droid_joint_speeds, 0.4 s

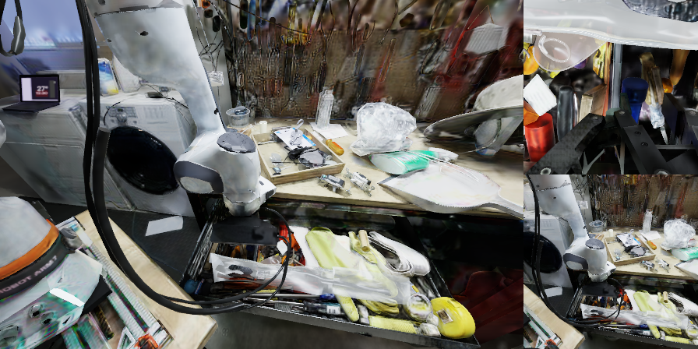R joints -30 25 3 -148 36 175 -96, 347 -215 -131, 4 4 -100, -53 85 1, 36. Camera 103 -462 372, 64 49 -60, 59 -81 -2

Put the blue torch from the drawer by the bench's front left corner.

[-0.10, 0.06, 0.08, 0.04, 0.04, 0.05, -0.07, 0.59]
